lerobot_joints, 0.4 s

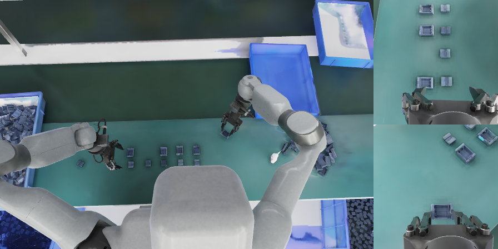R joints 29 54 -97 59 25 34 -68, 508 -229 45, -26 21 -94, 64 77 -1, 43. L joints 112 40 -41 -107 -51 5 32, 371 264 100, 0 -34 -94, -100 0 0, 89. Camera -16 -14 1302, 41 -2 -91, -3 -100 0
{"right_j1.pos": 29.3, "right_j2.pos": 54.5, "right_j3.pos": -96.6, "right_j4.pos": 59.5, "right_j5.pos": 25.0, "right_j6.pos": 34.4, "right_j7.pos": -68.4, "right_grip.pos": 48, "left_j1.pos": 111.8, "left_j2.pos": 40.3, "left_j3.pos": -41.2, "left_j4.pos": -106.9, "left_j5.pos": -51.2, "left_j6.pos": 5.2, "left_j7.pos": 32.2, "left_grip.pos": 99}

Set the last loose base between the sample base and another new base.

{"right_j1.pos": 30.6, "right_j2.pos": 56.4, "right_j3.pos": -94.5, "right_j4.pos": 71.5, "right_j5.pos": 31.5, "right_j6.pos": 11.6, "right_j7.pos": -62.8, "right_grip.pos": 0, "left_j1.pos": 111.8, "left_j2.pos": 40.3, "left_j3.pos": -41.2, "left_j4.pos": -106.9, "left_j5.pos": -51.2, "left_j6.pos": 5.2, "left_j7.pos": 32.3, "left_grip.pos": 100}
